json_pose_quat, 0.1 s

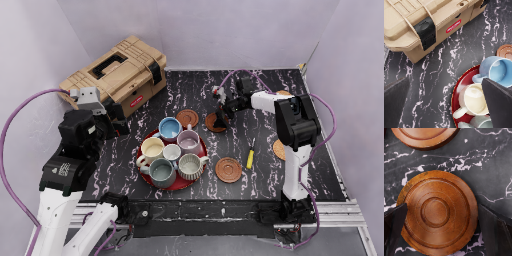R 420 -73 27, 11 80 -59, 95 -26 -18, 91. L 235 300 304, 92 12 -36, 14 -99 4, 92. Camera -126 22 852, 51 2 -86, 0 -100 -3
{"right": {"position": [0.420, -0.073, 0.027], "rotation": [0.333, -0.732, -0.508, -0.307], "gripper": 0.091}, "left": {"position": [0.235, 0.300, 0.304], "rotation": [0.026, -0.823, -0.069, -0.564], "gripper": 0.092}}

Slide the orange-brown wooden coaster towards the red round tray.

{"right": {"position": [0.407, -0.072, 0.024], "rotation": [0.329, -0.752, -0.496, -0.282]}}
